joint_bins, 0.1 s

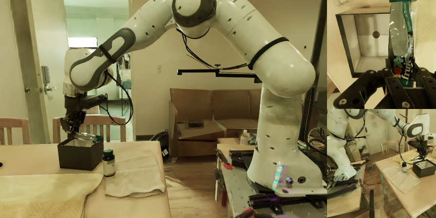R joints -16 43 12 -88 -12 140 3, 749 -81 159, 17 -2 -98, 2 100 -2, 35. Camera 255 613 447, 16 -96 -23, -99 -16 0

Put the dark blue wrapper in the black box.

128 131 128 134 128 126 126 0
